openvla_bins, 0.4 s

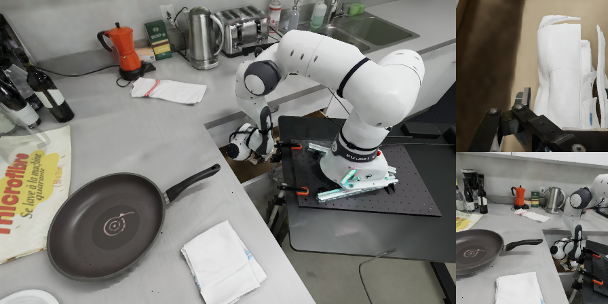R 183 2 1329, 48 2 88, 49 82 -28, 79. Camera 1100, 0 -64 -77

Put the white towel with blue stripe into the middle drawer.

113 136 115 119 113 132 228
